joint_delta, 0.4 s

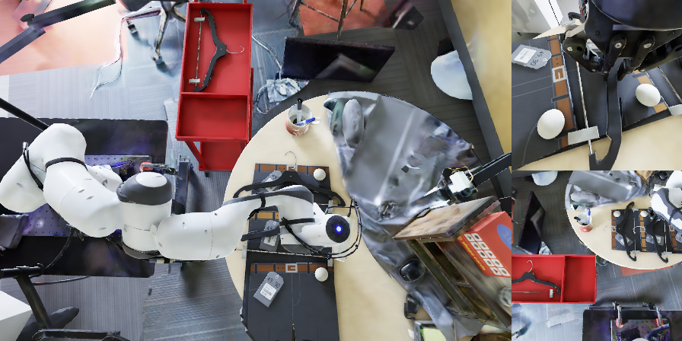R joints -33 72 39 -57 -42 110 -159, 736 -158 40, -9 0 -100, 31 95 -3, 25. Camera 559 -212 1197, 0 24 -97, 100 0 0

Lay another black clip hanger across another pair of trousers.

R491507519507499492489475
